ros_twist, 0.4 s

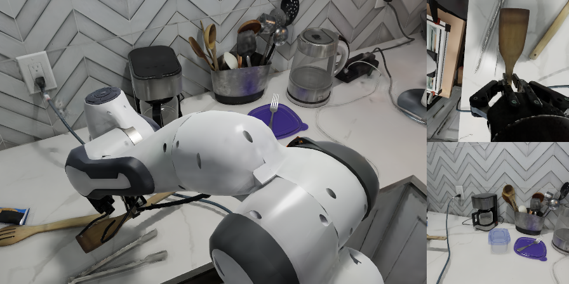R 419 212 98, -1 -2 -100, 93 38 -2, 22. Camera -231 202 896, 70 -21 -68, -29 -96 0

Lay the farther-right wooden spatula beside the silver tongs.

twist: {linear: {x: -0.020, y: 0.133, z: -0.093}, angular: {x: -0.01, y: 0.02, z: -0.03}}
gripper: {position: 0.000}
